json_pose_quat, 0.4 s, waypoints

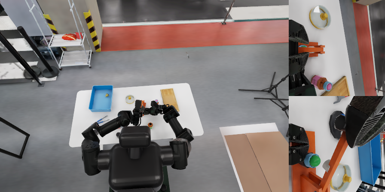R 521 -56 21, 22 81 -54, 97 -26 0, 0. L 516 -42 140, 77 -16 -62, -22 -98 -1, 19. Camera -188 -29 1405, 54 -4 -84, -6 -100 1
{"right": {"position": [0.521, -0.056, 0.021], "rotation": [0.292, -0.695, -0.534, -0.383], "gripper": 0.000}, "left": {"position": [0.516, -0.042, 0.140], "rotation": [0.043, 0.895, -0.101, 0.433], "gripper": 0.019}}

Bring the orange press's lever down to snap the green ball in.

{"right": {"position": [0.510, -0.065, 0.002], "rotation": [0.290, -0.707, -0.533, -0.364]}, "left": {"position": [0.494, -0.039, 0.105], "rotation": [0.047, 0.875, -0.100, 0.471]}}
